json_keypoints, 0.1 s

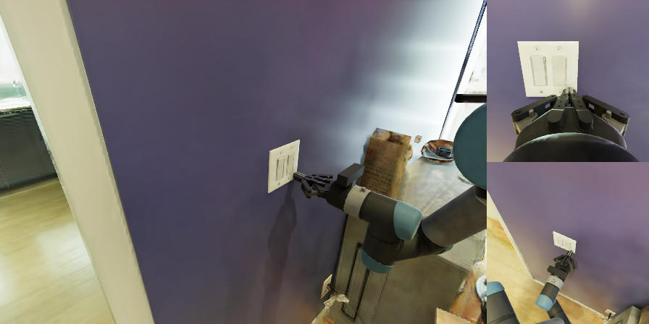R 574 -183 325, 98 -20 0, -20 -98 -1, 1. Camera 341 439 688, 52 -74 -44, -82 -57 -1
{"arm": {"points": [457.0, -158.7, 325.6, 576.6, -172.7, 325.2, 572.3, -193.4, 325.0]}}

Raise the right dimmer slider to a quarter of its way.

{"arm": {"points": [457.8, -158.5, 331.1, 577.3, -173.0, 330.8, 573.3, -192.7, 330.6]}}
